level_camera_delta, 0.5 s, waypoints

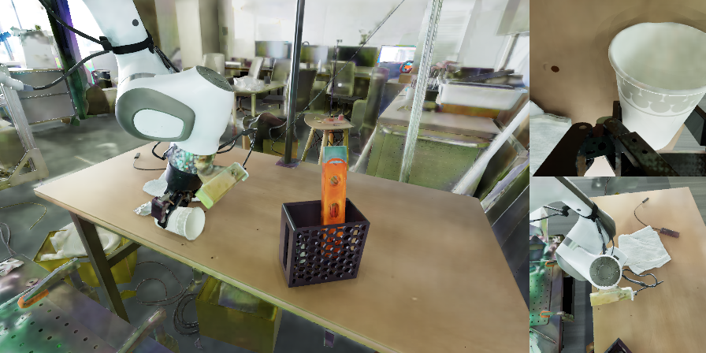R -207 366 503, -37 92 15, -41 -1 -91, 60. Camera 401, 1 45 89, 100 -2 0

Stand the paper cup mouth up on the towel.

R509519498500499499501
